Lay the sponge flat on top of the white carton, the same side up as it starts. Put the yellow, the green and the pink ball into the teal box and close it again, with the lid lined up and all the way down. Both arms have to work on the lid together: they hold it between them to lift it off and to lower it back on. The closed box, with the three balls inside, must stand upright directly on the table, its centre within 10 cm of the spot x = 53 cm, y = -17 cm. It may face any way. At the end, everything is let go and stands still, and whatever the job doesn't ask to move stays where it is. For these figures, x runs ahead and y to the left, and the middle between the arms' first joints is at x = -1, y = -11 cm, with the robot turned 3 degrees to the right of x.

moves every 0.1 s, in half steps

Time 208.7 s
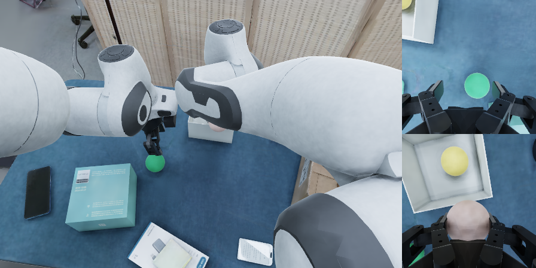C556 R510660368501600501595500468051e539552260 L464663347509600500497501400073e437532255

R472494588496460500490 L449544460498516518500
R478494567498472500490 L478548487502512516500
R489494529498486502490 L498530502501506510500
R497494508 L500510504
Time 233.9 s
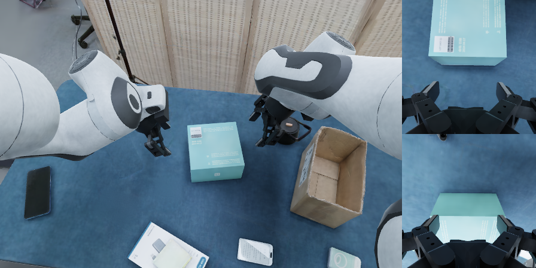C556 R536659354463593496511500401085e556543252 L473659348538592504510500401085e435531252

done
